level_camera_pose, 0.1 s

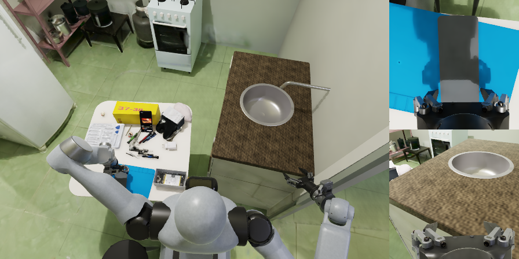R 497 1073 401, -24 57 79, 96 0 29, 90. L -448 1301 461, 0 100 1, -100 0 -8, 82. Camera 1311, 0 86 52, 100 0 0
R624768350476557579596500529090 L388825365500600501400500492082

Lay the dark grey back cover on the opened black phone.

L388825365499600501400499492041
